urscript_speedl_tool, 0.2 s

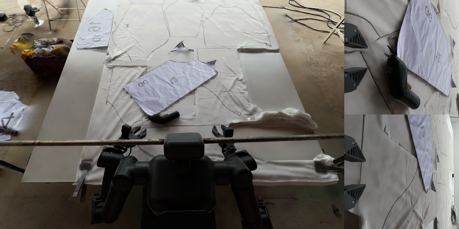R 299 1126 564, -9 50 86, 99 0 11, 42. L -202 1131 551, 35 59 73, 90 0 -44, 36. Camera 1166, 0 86 51, 100 0 0

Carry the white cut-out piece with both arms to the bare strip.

speedl(in_tool([0.004, -0.002, -0.001, 0.00, 0.00, 0.00]), a=5) # right
rq_move(156) # right
speedl(in_tool([-0.053, 0.008, 0.035, -0.02, -0.07, -0.02]), a=5) # left
rq_move(169) # left
